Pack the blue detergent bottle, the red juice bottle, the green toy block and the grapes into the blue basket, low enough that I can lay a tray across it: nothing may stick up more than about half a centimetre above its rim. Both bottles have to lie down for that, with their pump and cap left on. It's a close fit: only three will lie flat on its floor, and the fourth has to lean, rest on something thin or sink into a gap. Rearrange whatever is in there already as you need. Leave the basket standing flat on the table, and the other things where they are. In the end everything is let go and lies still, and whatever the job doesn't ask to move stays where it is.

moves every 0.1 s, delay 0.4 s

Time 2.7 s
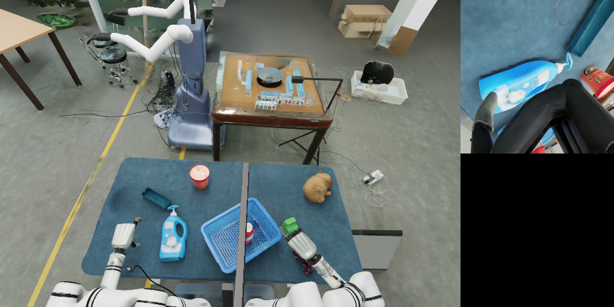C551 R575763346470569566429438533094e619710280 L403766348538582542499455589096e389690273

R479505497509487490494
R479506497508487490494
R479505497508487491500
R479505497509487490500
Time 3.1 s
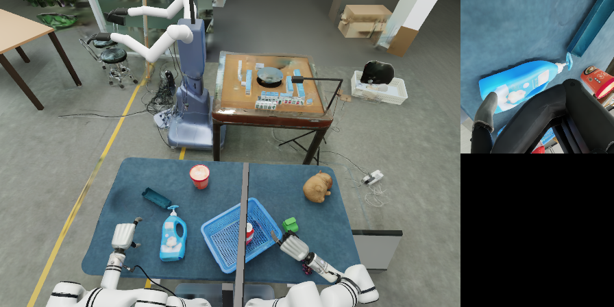C551 R566764345468565569416447511090e617711286 L403766348538582542499455589096e389690273

R479506498509487490500
R480506498509486490500
R481506498509486490500
R481506498509487490500
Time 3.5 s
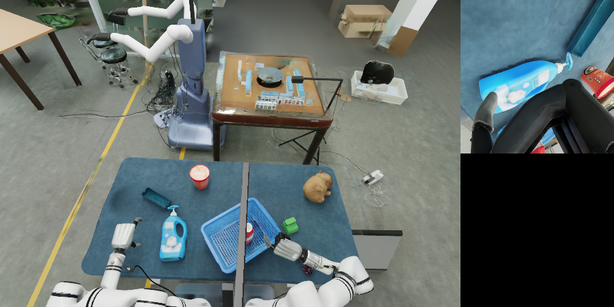C551 R558766345465560571409460489084e614710292 L403766348538582542499455589096e389690273

R482506499509487489500
R482505498508488490500
R489503499505492494500
R491503499504493494500
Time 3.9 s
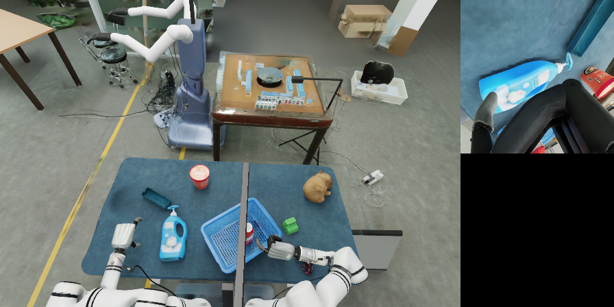C551 R550768344460556572409476468084e611708299 L403766348538582542499455589096e389690273

R490504499505493494500
R489503499505493494500
R492503499504495496500
R494502499503496496500
